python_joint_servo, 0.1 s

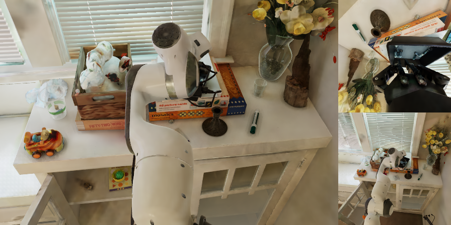R joints -7 36 -23 -52 -1 124 15, 792 -343 577, 47 -43 -77, 60 80 -8, 20. Camera 84 -11 1170, 67 -23 -71, -33 -94 0
arm.servo_j([-0.117, 0.632, -0.405, -0.903, -0.019, 2.168, 0.268])
arm.gripper.move(0.020)

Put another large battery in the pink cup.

arm.servo_j([-0.148, 0.712, -0.398, -0.820, -0.010, 2.180, 0.252])
arm.gripper.move(0.021)
